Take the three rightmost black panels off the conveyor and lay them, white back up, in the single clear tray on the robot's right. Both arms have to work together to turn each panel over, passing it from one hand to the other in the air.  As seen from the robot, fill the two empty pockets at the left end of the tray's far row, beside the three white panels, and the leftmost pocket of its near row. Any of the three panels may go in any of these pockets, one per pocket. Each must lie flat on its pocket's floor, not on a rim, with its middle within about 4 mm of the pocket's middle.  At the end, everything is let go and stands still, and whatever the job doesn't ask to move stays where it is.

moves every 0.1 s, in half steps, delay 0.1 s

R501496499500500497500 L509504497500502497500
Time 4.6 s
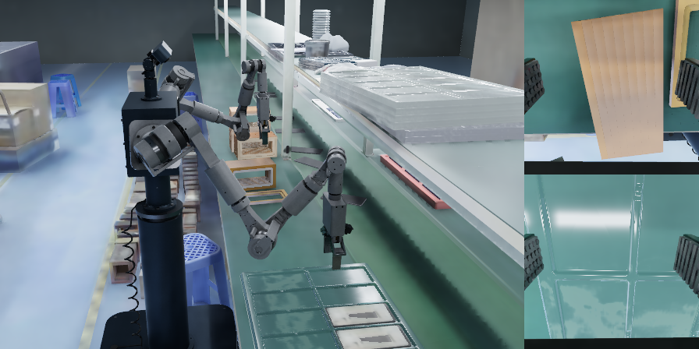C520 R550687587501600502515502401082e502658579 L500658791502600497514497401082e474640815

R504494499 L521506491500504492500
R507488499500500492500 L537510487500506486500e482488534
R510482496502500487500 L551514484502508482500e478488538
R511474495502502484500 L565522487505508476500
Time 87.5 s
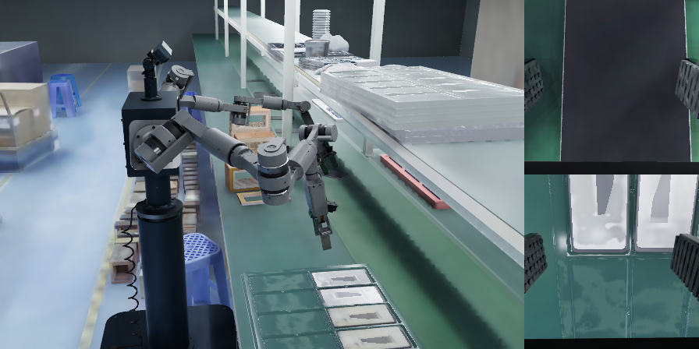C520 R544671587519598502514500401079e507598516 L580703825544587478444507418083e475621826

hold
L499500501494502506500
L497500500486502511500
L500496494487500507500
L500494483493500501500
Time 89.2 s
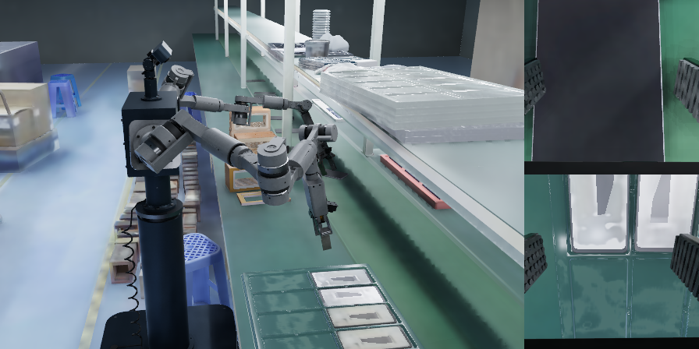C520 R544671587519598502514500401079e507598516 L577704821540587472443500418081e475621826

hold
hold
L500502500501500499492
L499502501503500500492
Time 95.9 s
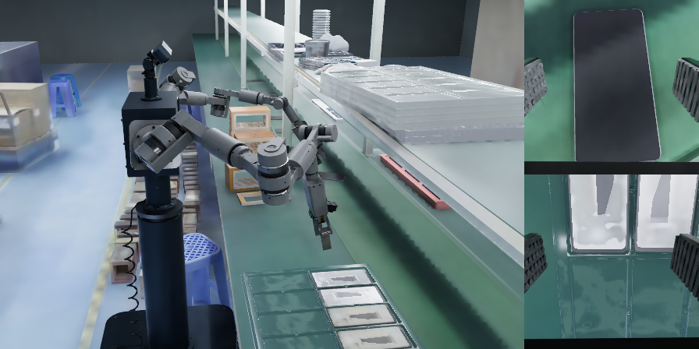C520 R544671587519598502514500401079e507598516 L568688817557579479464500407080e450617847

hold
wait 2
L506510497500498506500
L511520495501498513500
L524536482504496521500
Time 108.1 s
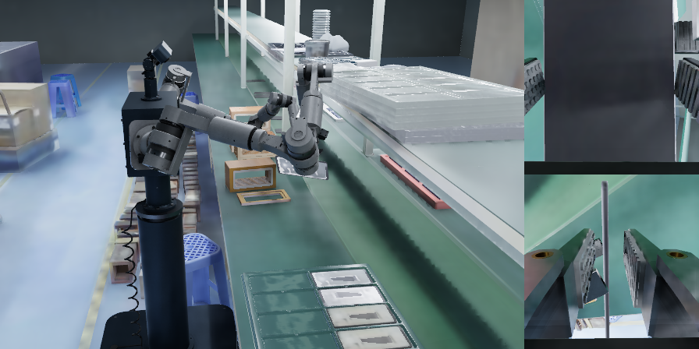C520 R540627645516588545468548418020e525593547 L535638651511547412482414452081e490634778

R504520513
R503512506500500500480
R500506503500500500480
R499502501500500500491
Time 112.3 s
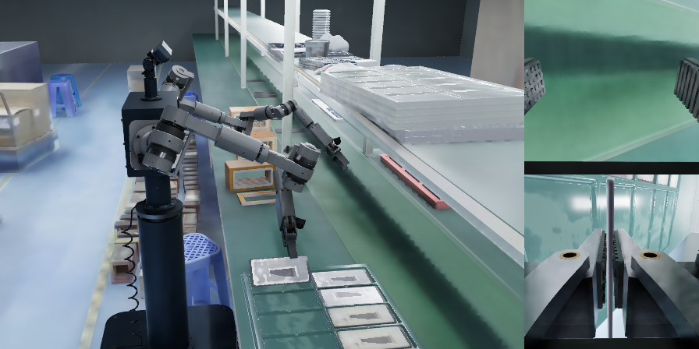C520 R522685593513558419508418443004e523621590 L580662722563564456490450414081e480636807

hold
hold
R500506500
R500514500
R499522499
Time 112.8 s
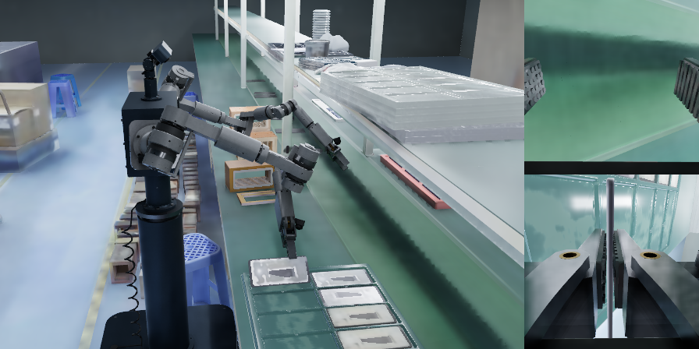C520 R522686592513557419508418443004e522622590 L580662722563564456490450414081e480636807

R499526499
R500518500
R500508500
R500504500500500500517
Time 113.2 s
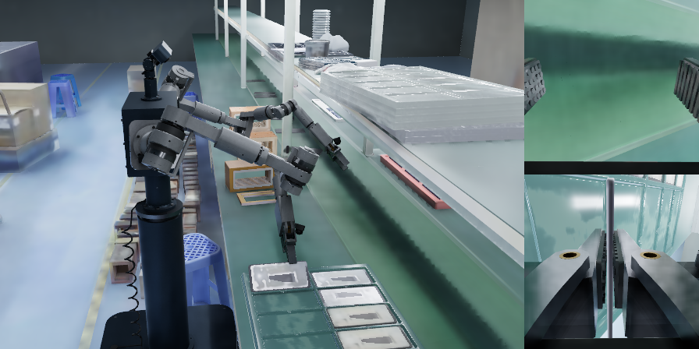C520 R522689592513557419508418444004e522624591 L580662722563564456490450414081e480636807

R500502500500500500517
R500502500500500500516
R500500500500500500505
hold
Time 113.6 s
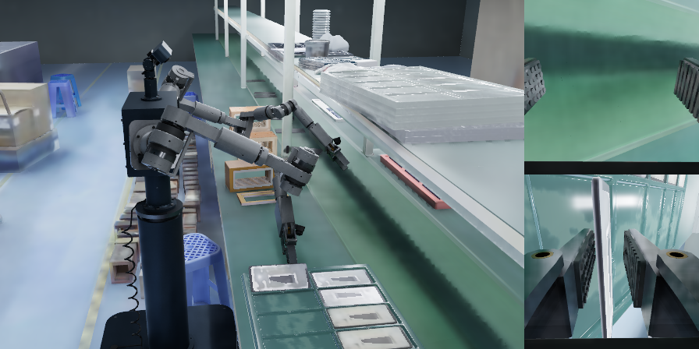C520 R522690592513557419508418443020e522624590 L580662722563564456490450414081e480636807

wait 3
R500502500
R500506500510500502500
R500510503517500503500
R501512501520502503500
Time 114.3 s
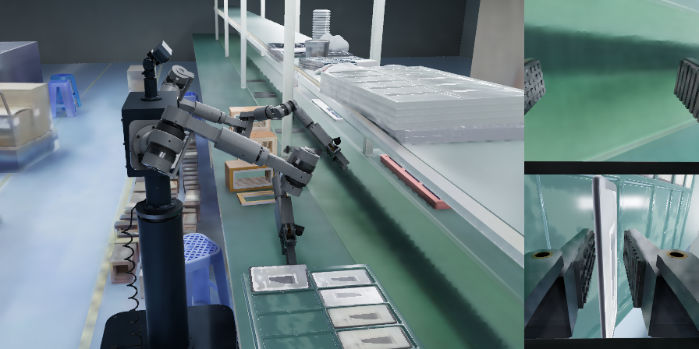C520 R522691593513561422510421440020e522624588 L580662722563564456490450414081e480636807

R500514503521500502500
R500514500521500502500
R499514501520500503500
R500512503517500503500
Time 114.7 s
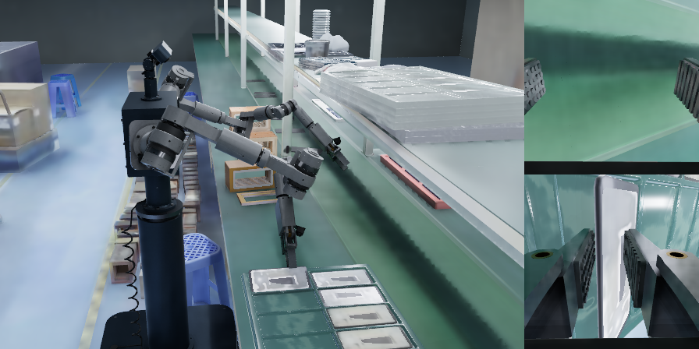C520 R522694594511573432511431428020e524622580 L580662722563564456490450414081e480636807

R498510507517502503500
R498506513510502502500
R498502516e494514508
R498496518e495514518
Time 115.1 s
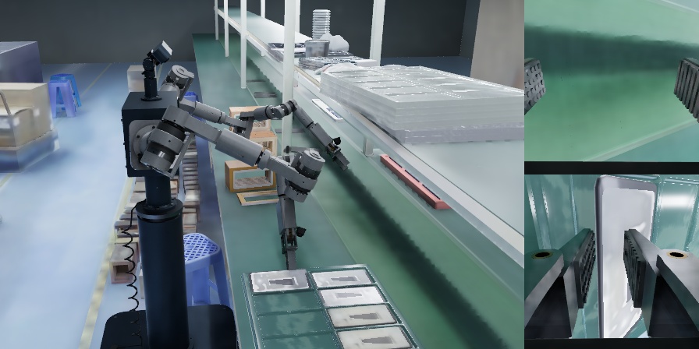C520 R522696595509579439512438422020e524622575 L580662722563564456490450414081e480636807

R495494518
R498464507494500500540
R501434496490500498540
R503438494492498497540
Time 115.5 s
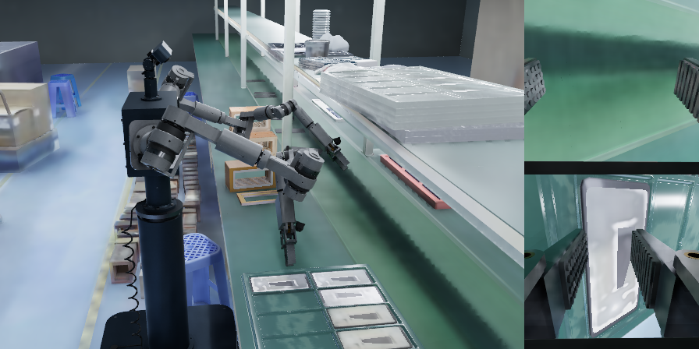C520 R521690597509577436512436424040e524622578 L580662722563564456490450414081e480636807

R503450494493498498530
R501474499497500500518
R501494501500500500510
hold
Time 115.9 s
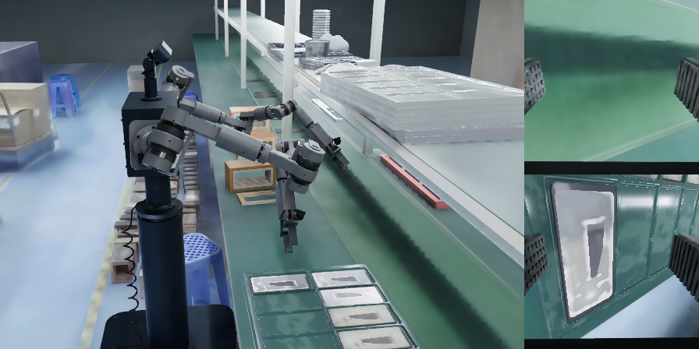C520 R521682596510574433512433427079e525618580 L580662722563564456490450414081e480636807

hold
hold
hold
hold
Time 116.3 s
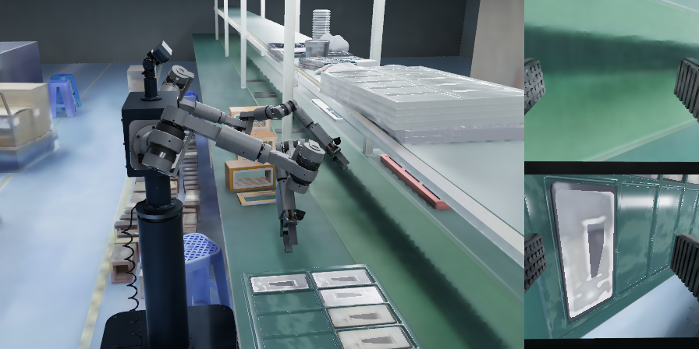C520 R521682596510574433512433427079e525618580 L580662722563564456490450414081e480636807

hold
hold
hold
hold
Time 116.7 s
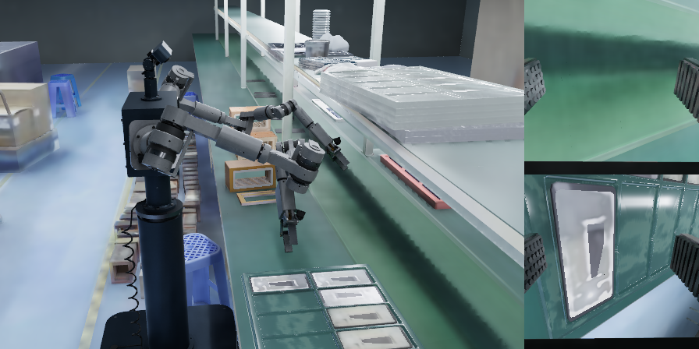C520 R521682596510574433512433427079e525618580 L580662722563564456490450414081e480636807

hold
hold
hold
hold
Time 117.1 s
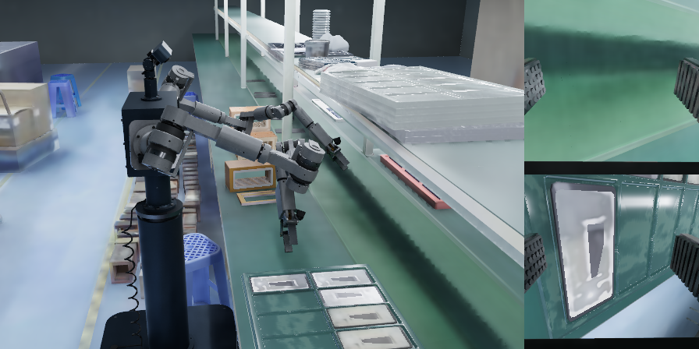C520 R521682596510574433512433427079e525618580 L580662722563564456490450414081e480636807

done
